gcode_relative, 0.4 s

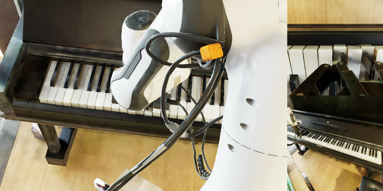R 318 374 3, 0 -1 -100, -41 91 0, 36. Camera -176 60 949, 46 29 -84, 54 -84 1

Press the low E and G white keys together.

G91 G1 X-2.0 Y-0.6 Z38.8 A0.0 B0.0 C0.0 S36.6
